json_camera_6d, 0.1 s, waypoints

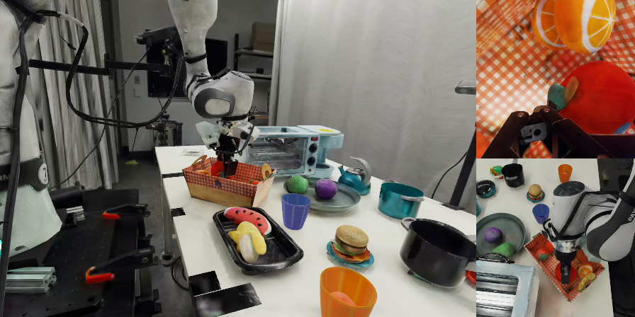R -55 53 853, -19 83 52, -36 -55 75, 70. Camera 349, 5 -96 -27
{"arm": {"position": [-0.055, 0.053, 0.853], "rotation": [-0.911, 0.046, -0.410, -0.365, -0.552, 0.749], "gripper": 0.070}}

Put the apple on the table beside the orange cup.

{"arm": {"position": [-0.011, -0.003, 0.820], "rotation": [-0.907, 0.044, -0.420, -0.370, -0.559, 0.742], "gripper": 0.030}}
